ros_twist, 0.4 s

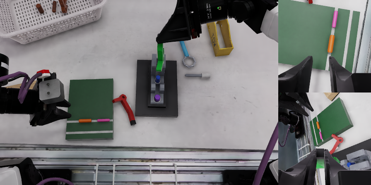R 314 -28 224, -2 95 -32, 72 -21 -66, 11. L 178 209 94, 14 -80 -58, -98 -20 4, 27. Camera -3 17 690, 36 1 -93, 1 -100 -1

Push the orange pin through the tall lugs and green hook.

right_twist: {linear: {x: -0.003, y: -0.005, z: -0.025}, angular: {x: 0.02, y: -0.15, z: 0.13}}
right_gripper: {position: 0.000}
left_twist: {linear: {x: -0.008, y: -0.002, z: -0.047}, angular: {x: 0.02, y: -0.05, z: -0.15}}
left_gripper: {position: 0.026}
